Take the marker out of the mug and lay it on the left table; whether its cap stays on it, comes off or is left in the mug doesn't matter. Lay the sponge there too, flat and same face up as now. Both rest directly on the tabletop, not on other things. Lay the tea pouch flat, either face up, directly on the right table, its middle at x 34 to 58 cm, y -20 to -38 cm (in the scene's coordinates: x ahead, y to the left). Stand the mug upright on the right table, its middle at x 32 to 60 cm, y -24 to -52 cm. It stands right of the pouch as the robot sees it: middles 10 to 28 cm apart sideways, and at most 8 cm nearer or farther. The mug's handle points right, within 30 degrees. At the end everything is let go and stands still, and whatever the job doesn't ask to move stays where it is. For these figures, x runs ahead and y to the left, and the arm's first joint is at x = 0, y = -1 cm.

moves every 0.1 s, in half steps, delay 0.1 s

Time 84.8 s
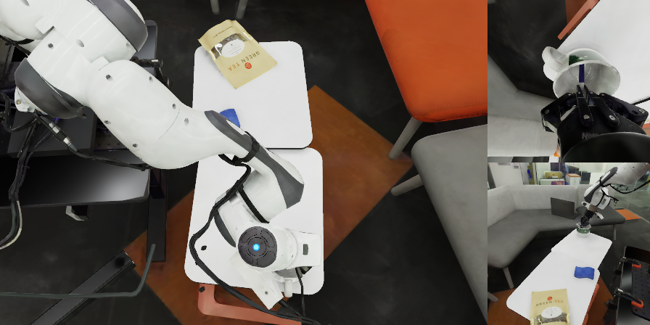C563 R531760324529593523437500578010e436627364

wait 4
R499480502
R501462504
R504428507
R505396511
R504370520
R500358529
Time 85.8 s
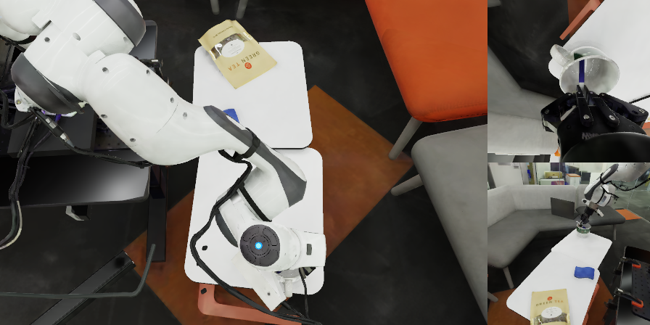C563 R532755322530593522438502578010e436625365

R493392533
R487430535
R482466532
R482488530
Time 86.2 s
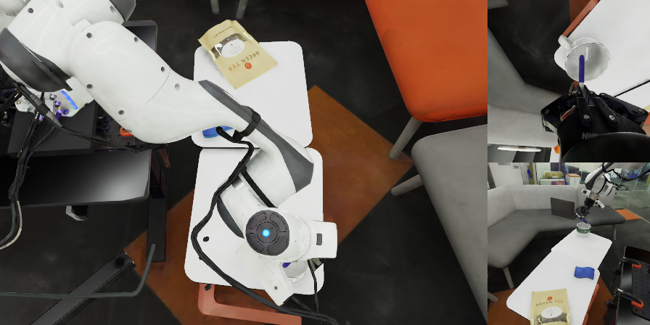C563 R534738322530593521438502578010e434615368

R485492527
R486490525
R491486519
R494484514
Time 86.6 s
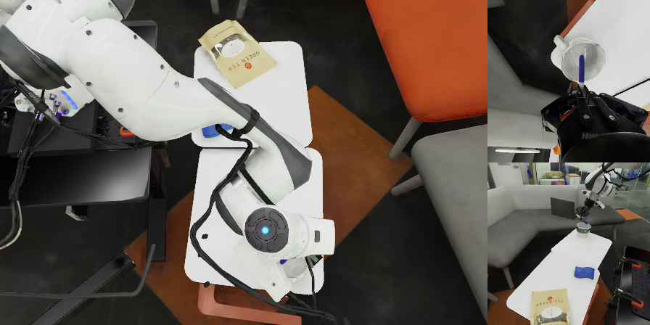C563 R533739324529593522437501578010e434614368

R496486509
R499492504
hold
hold
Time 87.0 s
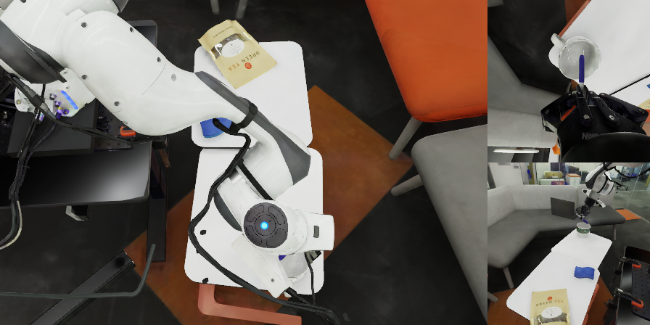C563 R532737325528593523437500578010e433612369

R504504499
R504504499
R506504498
R504504499
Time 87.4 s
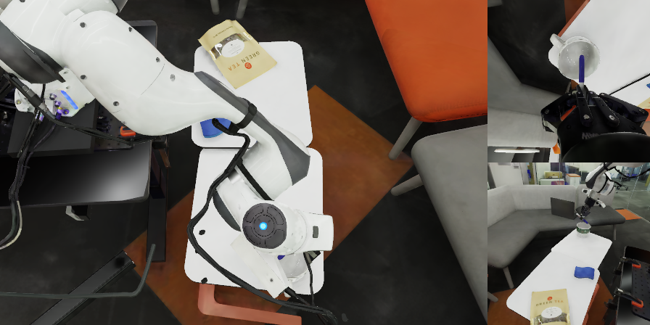C563 R532737326528593524437499578010e433612369

R504504499
R504504499
R504504499
R503504497
R492504523496492499490
R481502549492486500490
R469500573486480502490
R460494584482476503490
